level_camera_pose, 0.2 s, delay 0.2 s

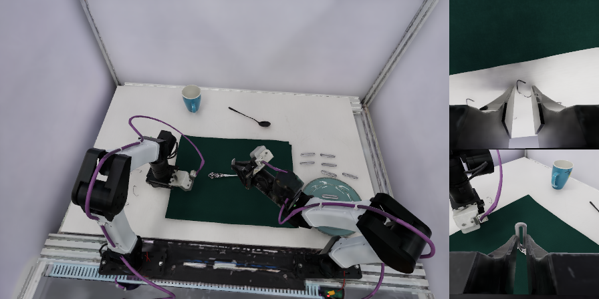R 45 752 432, -72 2 70, 70 0 72, 12. L -238 917 450, -1 100 -2, -24 -2 -97, 23. Camera 930, 1 84 55, 100 -1 0
R511688358428502570570500572012 L440729362499600498476498403023

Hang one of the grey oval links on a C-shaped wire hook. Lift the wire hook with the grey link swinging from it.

R511688358428503569570500572005 L441730363499600499476499403004
